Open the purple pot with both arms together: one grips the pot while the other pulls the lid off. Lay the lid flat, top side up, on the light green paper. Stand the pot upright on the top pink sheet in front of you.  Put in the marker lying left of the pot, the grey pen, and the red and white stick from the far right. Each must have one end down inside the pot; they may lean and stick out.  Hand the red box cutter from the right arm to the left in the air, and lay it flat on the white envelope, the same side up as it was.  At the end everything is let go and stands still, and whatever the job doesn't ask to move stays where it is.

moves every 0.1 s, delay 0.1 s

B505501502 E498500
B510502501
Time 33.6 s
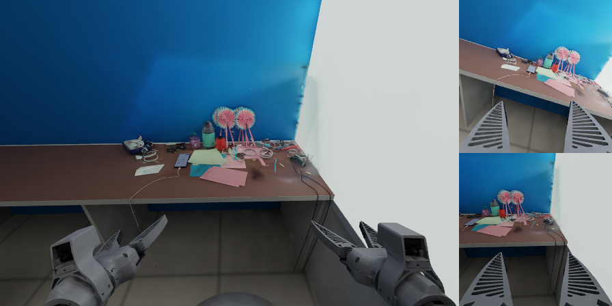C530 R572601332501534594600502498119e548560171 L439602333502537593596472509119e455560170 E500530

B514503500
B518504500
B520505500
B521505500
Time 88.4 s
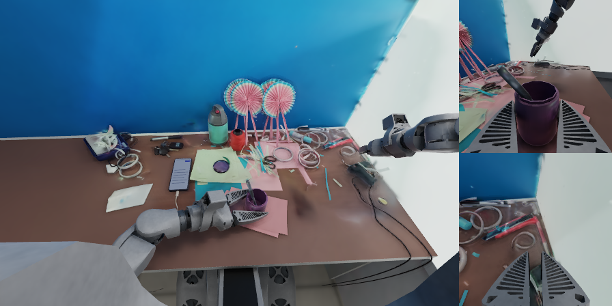C547 R642640379517579558598492483023e618576255 L527644326589530534535502406083e417590222 E500547

R518494507498502498500
R509493505
R503498501
hold
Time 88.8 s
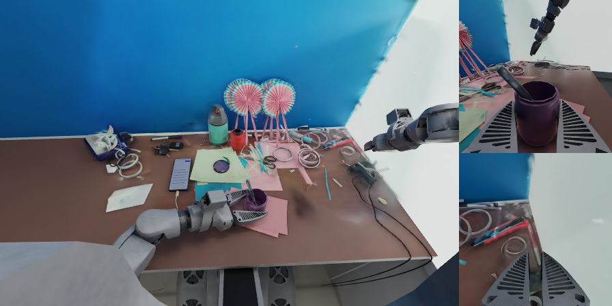C547 R647638382520580556598489481023e620572260 L527644326589530534535502406083e417590222 E500547

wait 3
R502504509500499499500
R504507518500498498500
R509505534501496497500
R511504545502495497500
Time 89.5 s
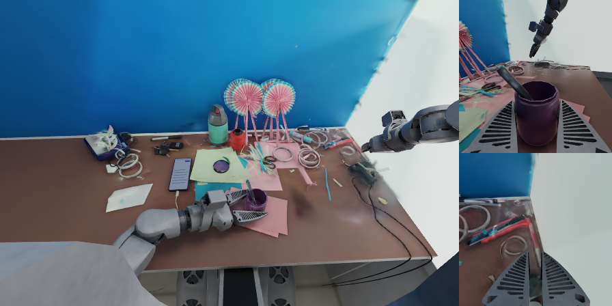C547 R647643385520581555598487484023e620572264 L527644326589530534535502406083e417590222 E500547

R510505541503497498500
R507509533503498499500
R502513519
R501509511
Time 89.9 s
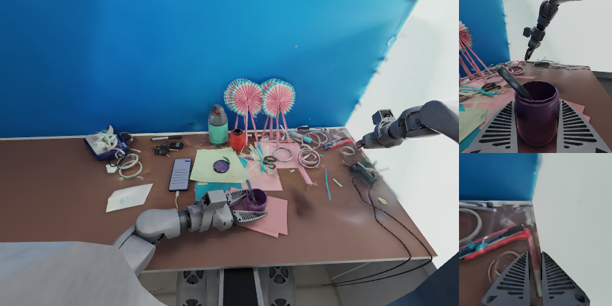C547 R650649397519581556598485489023e617570274 L527644326589530534535502406083e417590222 E500547

R500508506
R500508504
R500503503
R500501502
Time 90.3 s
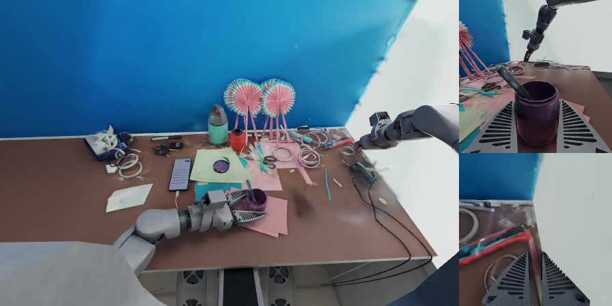C547 R650652399519580557598485489023e615571275 L527644326589530534535502406083e417590222 E500547

R500500500 B500500500
R500500500
hold
R501501499
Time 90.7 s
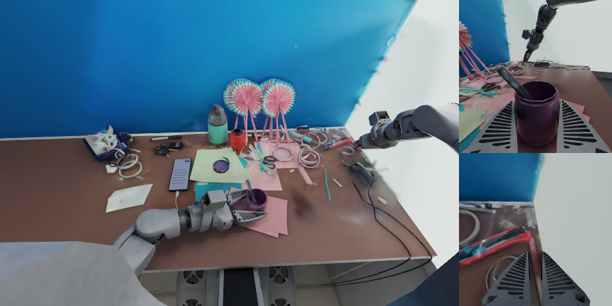C547 R650652399519580557598485489023e615571275 L527644326589530534535502406083e417590222 E500547

hold
R501502499
R501502499
hold
R500502500
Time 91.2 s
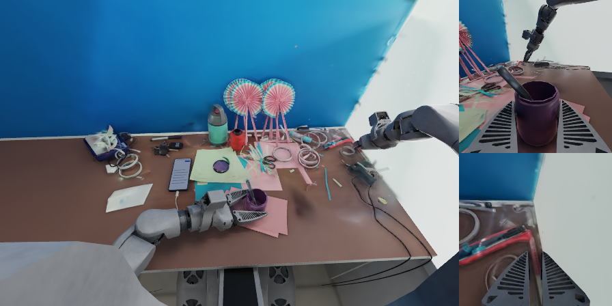C547 R650652399519580557598485489023e615572275 L527644326589530534535502406083e417590222 E500547

R500501501
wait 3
R501502501500500500477
R501503501500500500477
R500502502500500500490
R500501500500500500490
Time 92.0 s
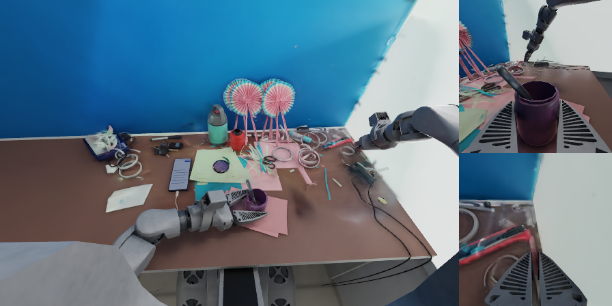C547 R650653399519580557598485489011e615572275 L527644326589530534535502406083e417590222 E500547

R500500500500500500490
R500500500
R499499501
R499499501
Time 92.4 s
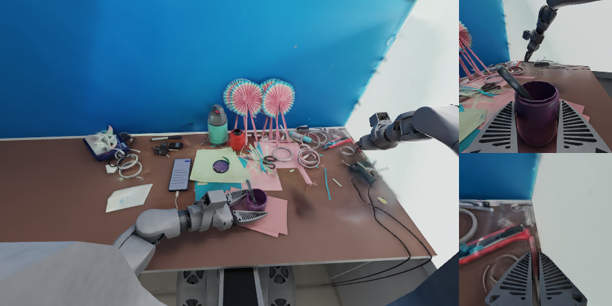C548 R646650404519580557598485489011e611569280 L523641330589530535536502407083e414587225 E500547

R498497501
R497496501
R497494500
R498493499
R499496499
R499501498
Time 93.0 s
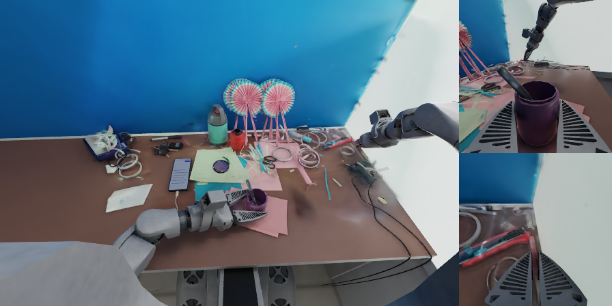C548 R645647405518579558598485489011e611568280 L523641330589530535536502407083e414587225 E500547

R500501498
R500501498
R499501498
hold
hold
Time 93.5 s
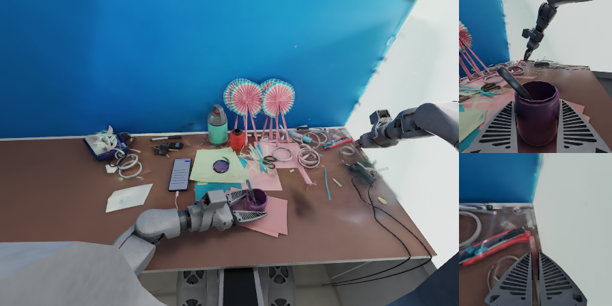C548 R645647404518580558598485489011e612568280 L523641330589530535536502407083e414587225 E500547

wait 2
R498493499
R496485498
R488472495502499500490
R480462491503498500490
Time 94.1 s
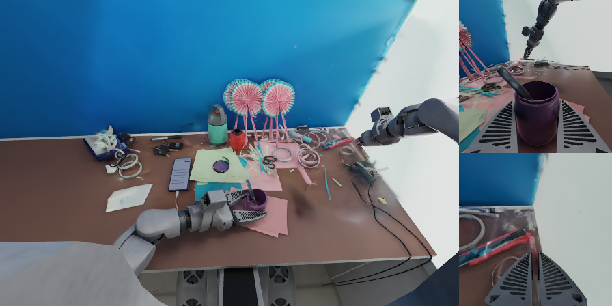C548 R643642404518579558598486489011e613568278 L523641330589530535536502407083e414587225 E500547

R462472483506496501490
R447483478510493502490
R437496473512491503490
R435500471513491503490
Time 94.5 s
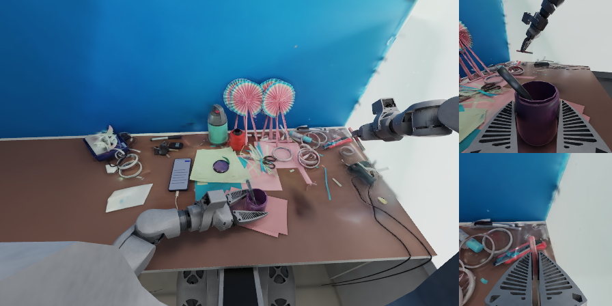C547 R632630395513571570599490493011e620572258 L527644326589530534535502406083e417590222 E500547

R435500470513491504490
R440497471514491504490
R439494471515489505490
R437491469516488506490
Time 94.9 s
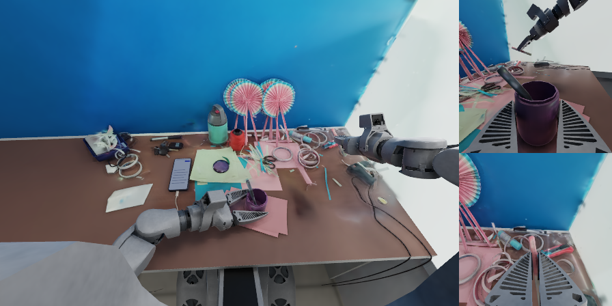C547 R608626385500554584600494504011e618576233 L527644326589530534535502406083e417590222 E500547

R440489468515489507490e479502443
R444488469515490507490e477502450
R445487470514491507490
R444486469513491507490
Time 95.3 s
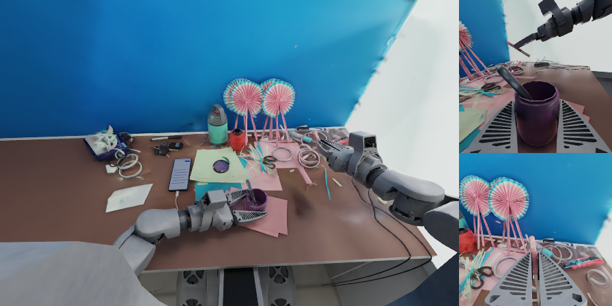C547 R584620374482534592598500519011e611577212 L527644326589530534535502406083e417590222 E500547

R443484469513492507490
R443483468513492507490
R443482468513493507490
R444483468512493508490e471505479
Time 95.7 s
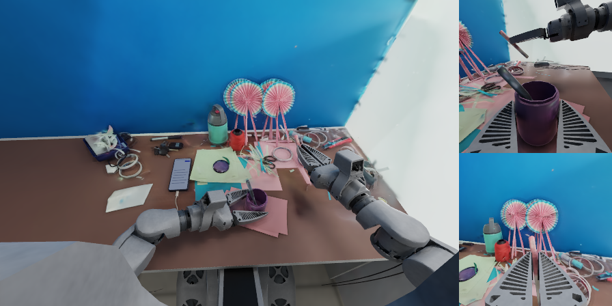C547 R564615362470517594595504529011e604576201 L527644326589530534535502406083e417590222 E500547

R443482469512494508490e469507482
R444482469512495507490
R445481470511495507490
R446480472511494507490
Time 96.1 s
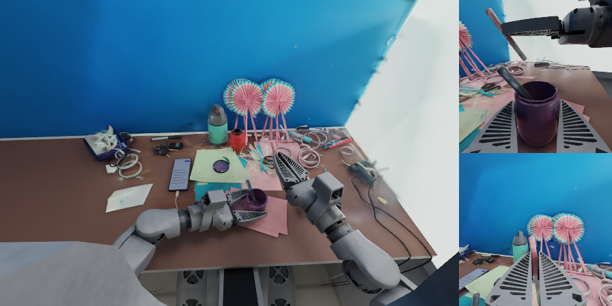C547 R540610348461499592592508539011e593578194 L527644326589530534535502406082e417590222 E500547

R455490473510495506490
R464499475509496505490e471511501
R481508483506498503490e478510504
R495513490503499502490
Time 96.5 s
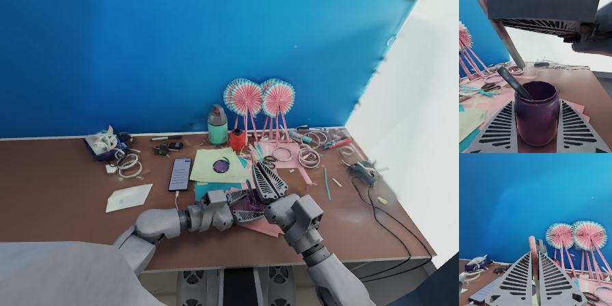C547 R522608336456484588588511546011e582581192 L527644326589530534535502406082e417590222 E500547

R498507496
R497499499
R497495500
R496496500
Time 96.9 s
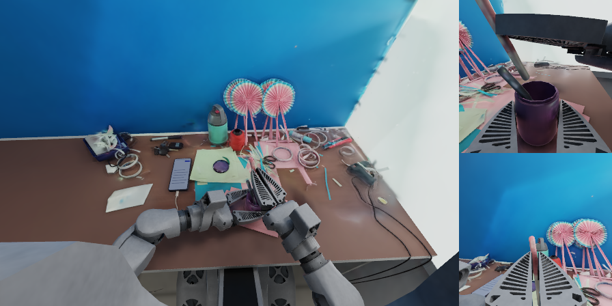C547 R522612334456482588588511547011e580583193 L527644326589530534535502406082e417590222 E500547

R496496500
R497496500
R498497500
R499499500
hold
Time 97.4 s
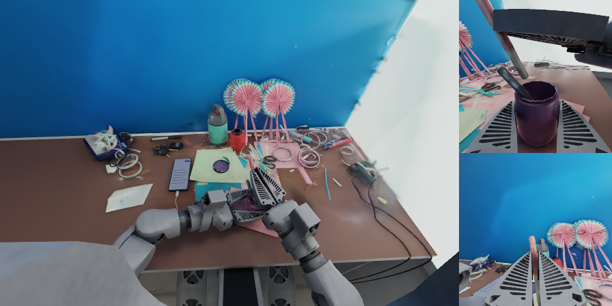C547 R521611334455481587588511547011e580583193 L527644326589530534535502406082e417590222 E500547

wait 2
R501504498500500500507
R503509497
R505515495
R506519494
R506521493
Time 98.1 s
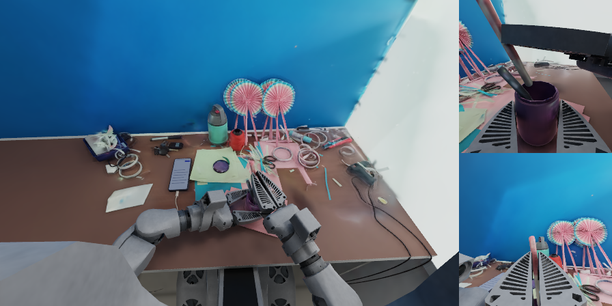C547 R522615332455481587587511547011e580584194 L527644326589530534535502406082e417590222 E500547

R506521494
R505519495
R505516495
R504512496
